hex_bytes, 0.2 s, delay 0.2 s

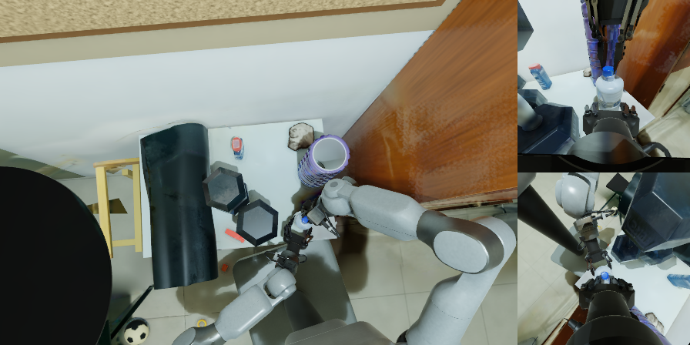R 169 1241 44, -17 97 -18, -72 0 69, 23. L 171 1353 43, 33 55 77, 92 0 -39, 66. Camera 1421, 0 99 17, 100 0 0

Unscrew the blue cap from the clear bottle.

8118097DC8C07F84D8FFB80981C7FF7EF801801B74
